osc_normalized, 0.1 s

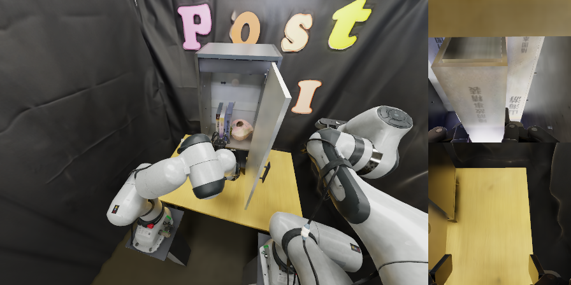R 348 -390 572, 47 0 -88, -1 -100 -1, 89. L 569 90 451, 79 8 60, -10 100 0, 31. Camera -192 -57 1061, 70 19 -69, 25 -97 0

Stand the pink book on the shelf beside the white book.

[0.000, 0.000, 0.000, 0.000, 0.000, 0.000, -1.00, 0.002, -0.001, 0.000, 0.000, 0.000, 0.000, 1.00]
